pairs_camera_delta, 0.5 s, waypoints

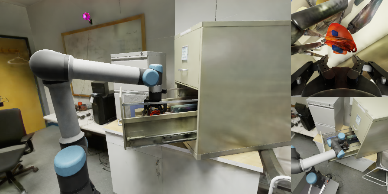R 57 112 865, -1 96 29, 89 14 -43, 76. Camera 592, -5 -97 -24

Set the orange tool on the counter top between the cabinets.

position x=+5 y=+44 z=+18 rotation rx=+7.1 ry=+6.4 rz=-4.0 grip=+1
